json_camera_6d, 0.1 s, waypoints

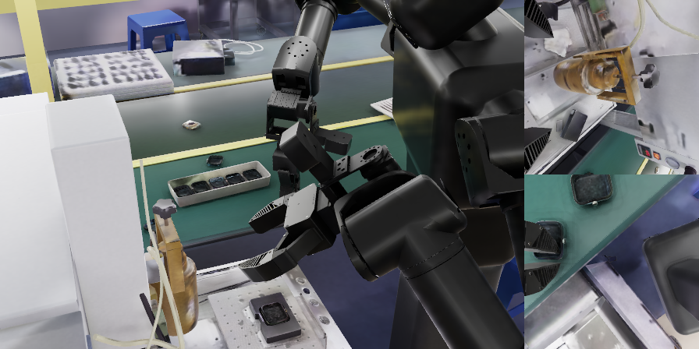R 61 64 1348, 0 86 51, -34 48 -81, 11. L -30 111 855, -81 43 40, 14 -52 84, 94. Camera 765, 0 -86 -51
{"right": {"position": [0.061, 0.064, 1.348], "rotation": [0.940, 0.174, -0.293, -0.341, 0.478, -0.810], "gripper": 0.011}, "left": {"position": [-0.030, 0.111, 0.855], "rotation": [-0.573, -0.737, -0.359, 0.141, -0.520, 0.842], "gripper": 0.094}}

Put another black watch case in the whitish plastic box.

{"right": {"position": [0.060, 0.064, 1.348], "rotation": [0.938, 0.176, -0.297, -0.345, 0.481, -0.806], "gripper": 0.000}, "left": {"position": [-0.030, 0.111, 0.855], "rotation": [-0.573, -0.737, -0.359, 0.141, -0.520, 0.842], "gripper": 0.094}}
